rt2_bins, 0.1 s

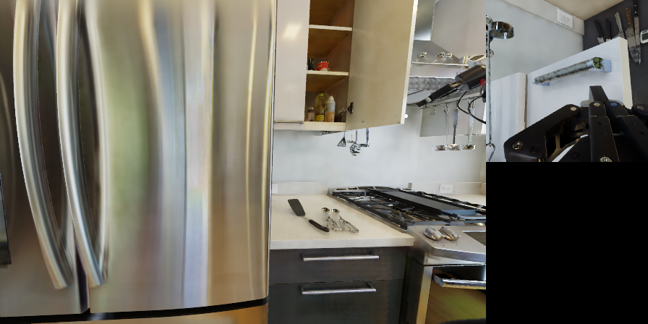R 424 -282 584, 77 39 -51, -44 90 1, 0. Camera 47 673 379, 94 -34 -9, -34 -94 2

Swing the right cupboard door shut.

0 137 130 128 129 123 129 254
